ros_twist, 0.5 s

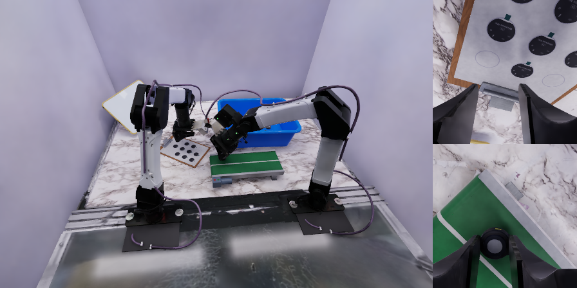R 224 35 77, 34 44 -83, 77 -64 -2, 29. L 384 227 50, 6 -3 -100, -98 17 -7, 40. Camera -386 112 710, 73 -6 -68, -8 -100 0

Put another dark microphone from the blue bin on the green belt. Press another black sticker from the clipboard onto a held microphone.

right_twist: {linear: {x: -0.001, y: -0.001, z: 0.000}, angular: {x: 0.00, y: 0.00, z: 0.00}}
right_gripper: {position: 0.015}
left_twist: {linear: {x: 0.001, y: -0.004, z: -0.001}, angular: {x: 0.00, y: 0.00, z: 0.00}}
left_gripper: {position: 0.040}
